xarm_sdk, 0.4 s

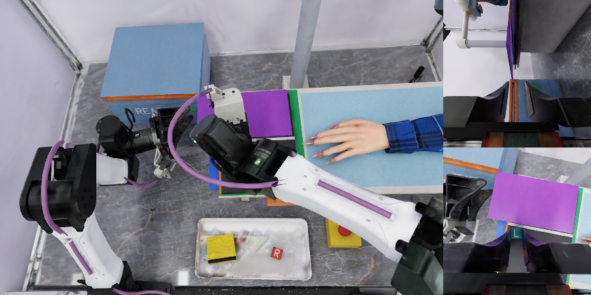R 329 67 179, 76 21 -61, 27 -96 0, 23. L 421 184 138, 32 -95 -1, -3 0 -100, 35. Camera -4 4 835, 43 11 -89, 6 -99 -10
right.set_servo_cartesian([329.3, 66.6, 179.1, -180.0, -52.4, 15.4])
right.set_gripper_position(245)
left.set_servo_cartesian([421.1, 184.2, 137.6, -90.6, -1.4, -161.1])
left.set_gripper_position(371)

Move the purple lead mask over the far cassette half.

right.set_servo_cartesian([327.2, 63.8, 171.2, -179.7, -52.7, 15.2])
right.set_gripper_position(130)
left.set_servo_cartesian([415.4, 182.2, 147.7, -90.3, -0.1, -161.6])
left.set_gripper_position(375)
